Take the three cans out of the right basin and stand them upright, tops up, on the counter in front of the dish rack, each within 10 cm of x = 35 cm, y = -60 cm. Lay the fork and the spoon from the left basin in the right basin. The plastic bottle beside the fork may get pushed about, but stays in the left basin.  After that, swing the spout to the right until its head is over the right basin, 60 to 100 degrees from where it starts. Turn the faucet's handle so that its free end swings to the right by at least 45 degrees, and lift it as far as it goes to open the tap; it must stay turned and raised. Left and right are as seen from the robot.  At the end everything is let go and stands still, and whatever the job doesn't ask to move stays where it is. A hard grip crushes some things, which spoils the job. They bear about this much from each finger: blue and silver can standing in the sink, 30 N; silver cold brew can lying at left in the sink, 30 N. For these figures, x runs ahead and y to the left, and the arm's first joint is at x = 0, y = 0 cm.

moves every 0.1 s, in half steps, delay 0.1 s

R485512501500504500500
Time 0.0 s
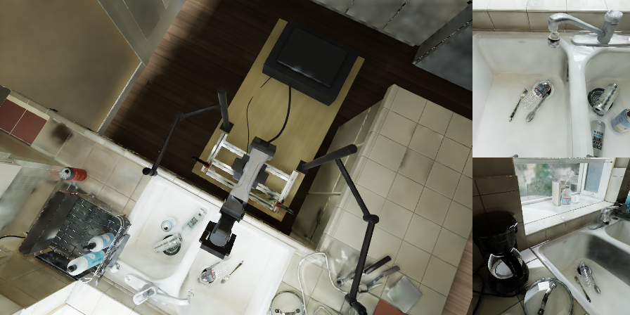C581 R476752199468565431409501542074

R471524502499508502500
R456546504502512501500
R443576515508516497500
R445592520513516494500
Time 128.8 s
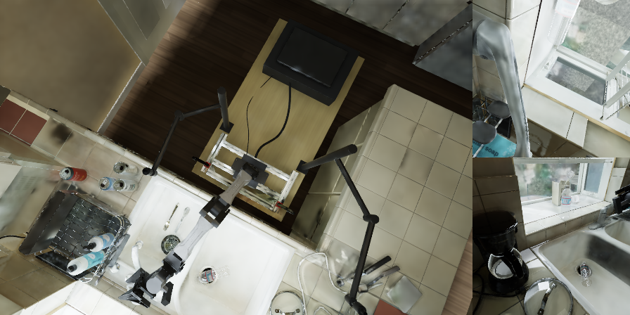C581 R383748151420521444508411456074

R509528504503500493500
R518528505504500495500
R531524508
R540516509
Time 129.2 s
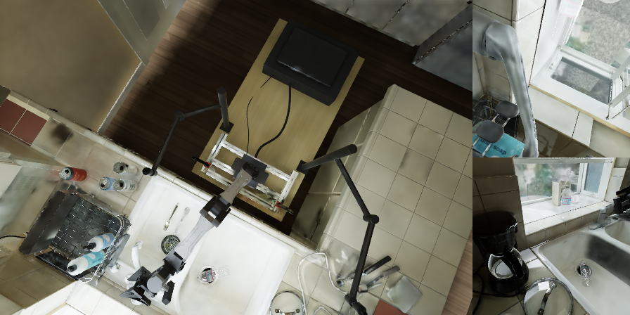C581 R384750154420523445505410456074

R538514502
R538512495
R536516496
R532520499
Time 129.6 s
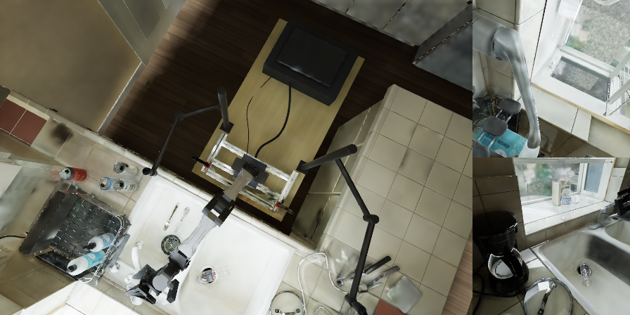C581 R390749155420522444505410456074

R528522500
R522520498
R522518498
R523518496
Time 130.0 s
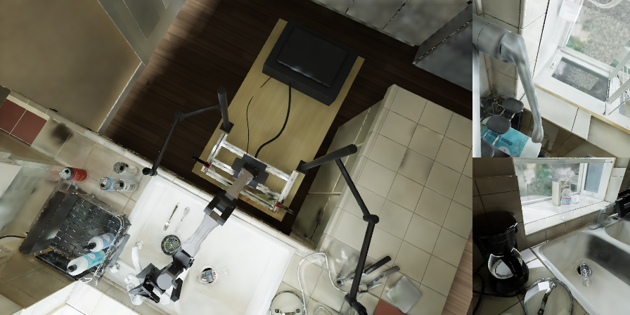C581 R393749156420523445505410456074

R525518497
R521516495
R515516493
R511516494
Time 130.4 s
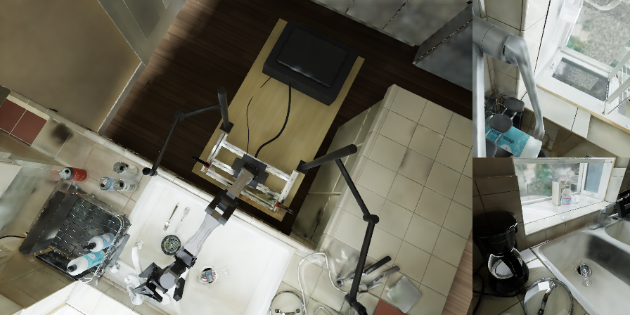C581 R395749157420523445505410456074

R509518493
R509520493
R507518492
R507518492
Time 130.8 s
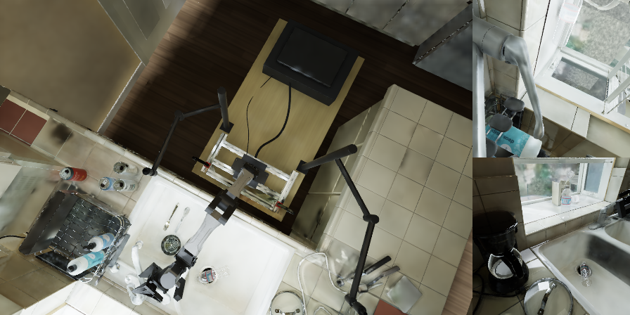C581 R395750156420523445505410456074

R504512495
R501510496
R498508499
R498506499
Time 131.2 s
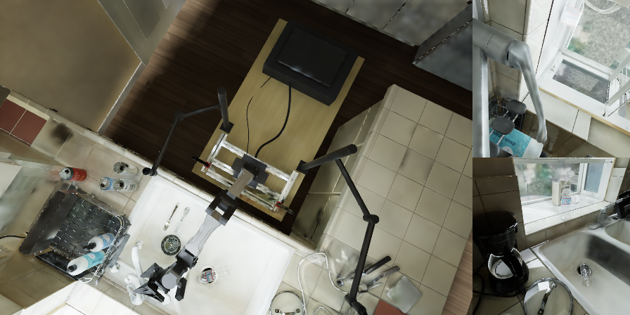C581 R396751156420523444505411456074

R499506497
R498504499
R498504499
R498504499
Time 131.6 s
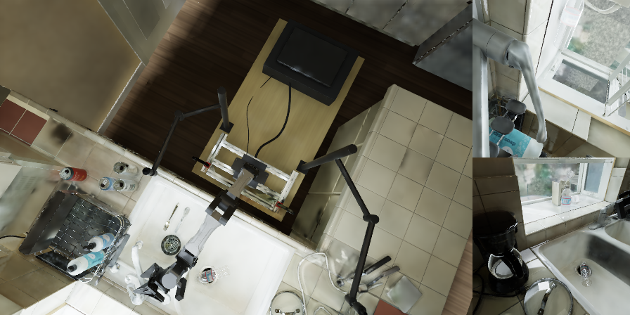C581 R396751156420523444505410456074

R498504499
R498504499
R498504499
R498504499
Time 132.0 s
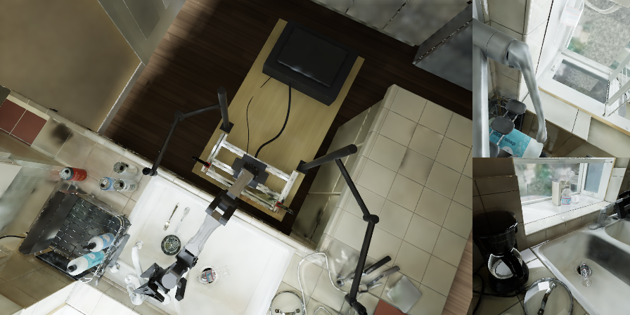C581 R396751156420523444505411456074

R499504497
R498504499
R498504499
R501504498
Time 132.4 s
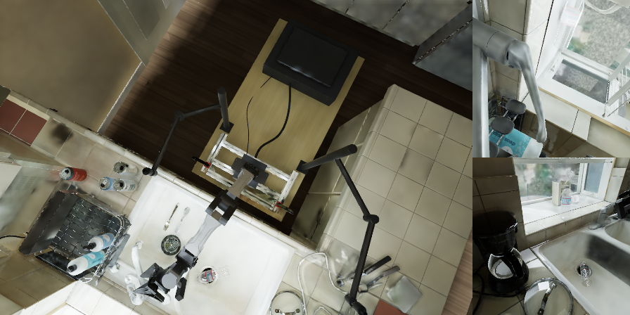C581 R396751156420523444505411455074

R501504498
R498504499
R498504499
R500504500
hold
hold
R500504500
R500504500
done
